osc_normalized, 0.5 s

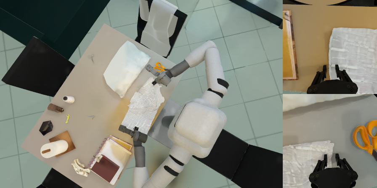R 323 -198 17, 22 -5 -97, -22 -98 0, 25. L 256 233 15, 22 4 -97, 18 -98 0, 26. Camera 266 107 1356, 7 -11 -99, -85 -53 0

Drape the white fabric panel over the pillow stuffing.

[0.001, 0.000, 0.001, -0.003, -0.003, -0.006, 1.00, 0.004, -0.005, 0.001, -0.005, -0.003, 0.001, 1.00]
